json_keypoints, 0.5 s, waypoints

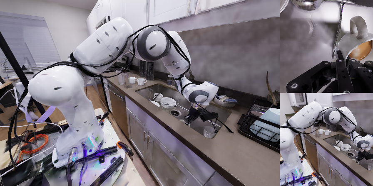R 604 -233 -112, -13 14 -98, -96 24 16, 5. Camera 29 -416 412, 53 72 -45, 80 -60 -1
{"arm": {"points": [619.7, -249.5, 5.3, 616.6, -235.7, -114.5, 592.2, -229.6, -110.5]}}

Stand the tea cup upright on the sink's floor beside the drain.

{"arm": {"points": [680.8, -217.0, 15.6, 685.8, -200.4, -103.5, 670.0, -187.9, -100.7]}}
